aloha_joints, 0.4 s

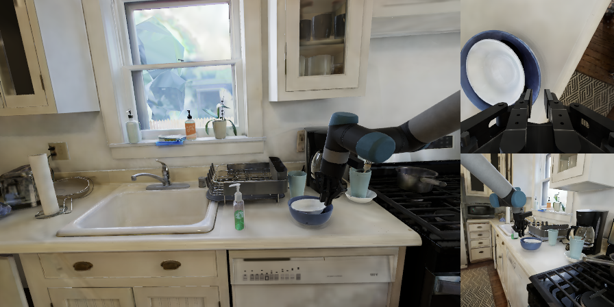R joints -196 -82 117 -137 -89 84, 544 -8 127, 20 -3 -98, -96 17 -20, 17. Camera 59 637 476, 85 -48 -22, -50 -87 -5
[-3.416, -1.432, 2.046, -2.385, -1.549, 1.473, 0.20]

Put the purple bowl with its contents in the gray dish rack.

[-3.434, -1.311, 2.094, -2.552, -1.554, 1.464, 0.20]
